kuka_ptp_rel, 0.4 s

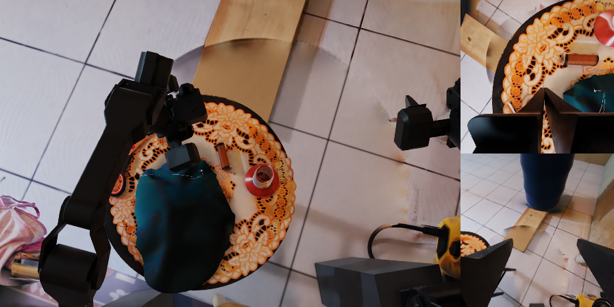R joints 0 70 74 -45 1 0, 350 -326 291, 75 -1 -66, 0 -100 1, 86. L joints -23 131 109 -57 20 56, 426 81 64, 5 -38 -92, -99 -15 1, 0. Camera 173 32 941, 21 -3 -98, -15 -99 0

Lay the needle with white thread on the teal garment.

L: PTP_REL {A1 -4.29, A2 -17.88, A3 -24.63, A4 9.77, A5 -2.04, A6 -8.82}
